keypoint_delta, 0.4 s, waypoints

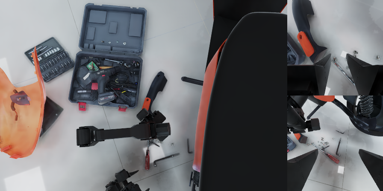R -8 944 -220, 64 65 41, 53 1 -85, 86. L 64 1097 52, 26 92 30, 70 4 -71, 33. Camera 1217, 0 98 18, 100 0 0

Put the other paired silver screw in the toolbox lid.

R500500500 L574514397497501482514503485
